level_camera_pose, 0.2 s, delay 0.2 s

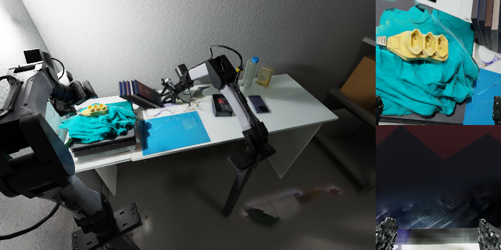R -146 647 846, -84 49 -22, -25 0 97, 70. L -387 425 534, 2 78 62, 84 -35 41, 94. Camera 669, 0 72 70, 100 0 0
R463662461416549478475500597070 L403606383502578562584465541094

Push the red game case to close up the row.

R464663461416549477475501597070 L408611398512569572580451534094
